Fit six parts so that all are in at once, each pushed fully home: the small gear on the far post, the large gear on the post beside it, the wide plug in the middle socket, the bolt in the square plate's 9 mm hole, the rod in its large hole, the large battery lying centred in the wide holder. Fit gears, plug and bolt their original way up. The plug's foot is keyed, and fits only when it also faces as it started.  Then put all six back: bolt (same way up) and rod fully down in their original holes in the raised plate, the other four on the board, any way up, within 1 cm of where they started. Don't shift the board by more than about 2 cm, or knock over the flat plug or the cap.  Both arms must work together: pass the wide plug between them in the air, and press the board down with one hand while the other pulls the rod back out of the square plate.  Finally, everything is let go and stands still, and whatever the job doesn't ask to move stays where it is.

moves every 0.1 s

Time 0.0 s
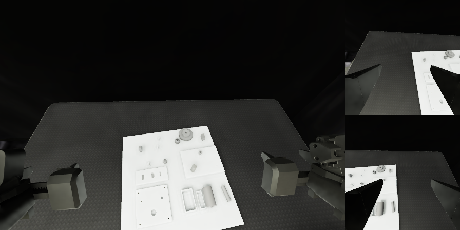C551 R563580290495562578600501505086 L438582283494566575600499508087

R498501503
R493503511499498500500
R486506523498496500500
R478511533497494500500
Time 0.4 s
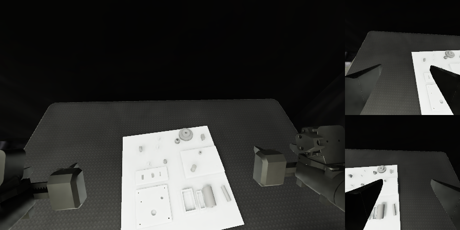C551 R560582297493564577600501508086 L438583283494566575600499508086

R470518541497493499500
R462525546496492499500
R455533549496491499500
R451540549495490499500
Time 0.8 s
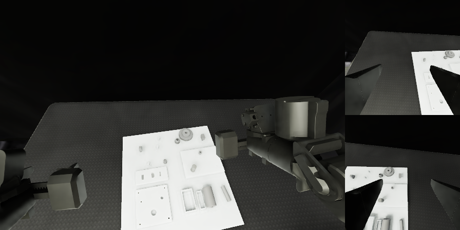C551 R544594315485569571598501519086 L438583283494566575600499508086

R447548546495490499500
R444553540495490499500
R444556533496491498500
R448556526496491498500
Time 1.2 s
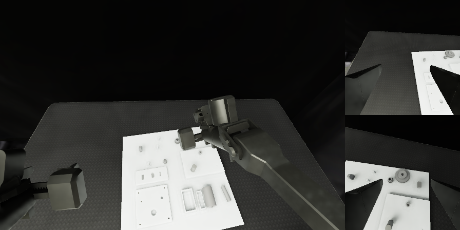C551 R525614329478574564595501531086 L438583283494566575600499508086

R452553519497492499500
R461545513497494499500
R471535508498495499500
R482520504499497500500
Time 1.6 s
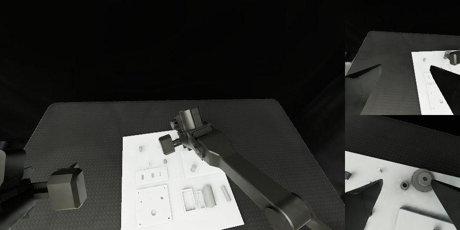C551 R509634334474577558592501539086 L438583283494566575600499508086

R493507502
hold
hold
hold
hold
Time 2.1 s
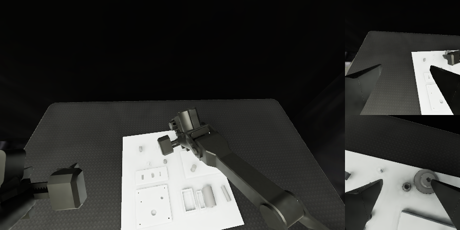C551 R508636335474577558592501540086 L438583283494566575600499508086

R499503500501499500460
R499507500500499500460
R500510500500500499460
R501510500500500499478
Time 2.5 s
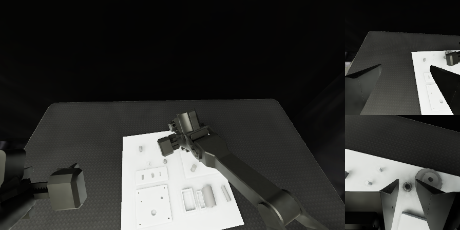C551 R508638335474577558591501540029 L438583283494566575600499508086

R501509500
R501507500
R501508500
R500507500
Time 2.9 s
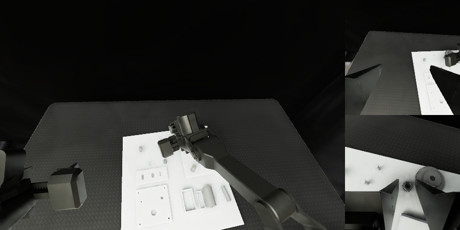C551 R508641335474577558591501541028 L438583283494566575600499508086

R501507500
R501505500
R501502500
hold
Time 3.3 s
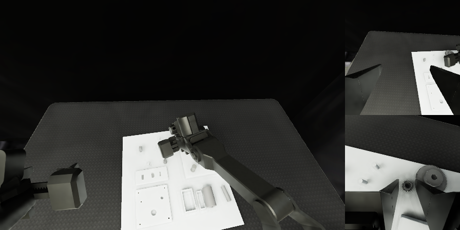C551 R508642335474577558591501541028 L438583283494566575600499508086

R501501500500500499481
R500500500500500500481
R501501500500500500494
hold
